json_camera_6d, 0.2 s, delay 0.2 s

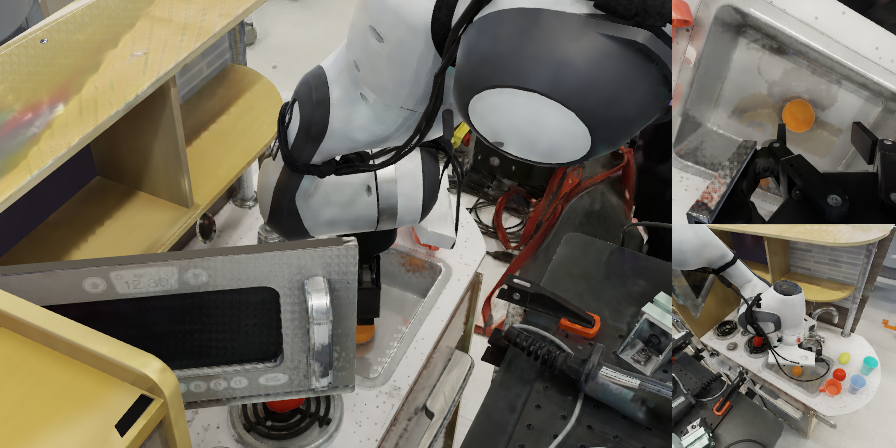R 39 101 1092, 2 75 66, 0 66 -75, 64. Camera 816, 0 -75 -66
{"arm": {"position": [0.039, 0.101, 1.092], "rotation": [1.000, -0.016, -0.019, -0.004, 0.657, -0.754], "gripper": 0.064}}

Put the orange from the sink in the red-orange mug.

{"arm": {"position": [0.033, 0.141, 1.146], "rotation": [1.000, 0.002, -0.009, -0.008, 0.658, -0.753], "gripper": 0.064}}
